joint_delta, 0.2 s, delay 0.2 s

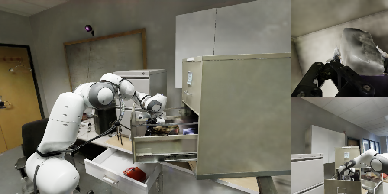R joints -2 25 -9 -97 18 104 55, 593 -33 210, -23 28 -93, 94 32 -13, 65. Camera -180 -550 739, 82 53 -22, 54 -84 -4

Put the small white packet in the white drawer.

R500496502492502513488456
